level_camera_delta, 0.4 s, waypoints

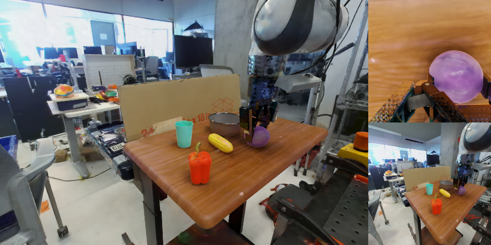R 203 214 476, 0 100 1, -81 0 -58, 57. Camera 238, 0 34 94, 100 0 0

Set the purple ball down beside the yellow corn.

R500484499500500500531
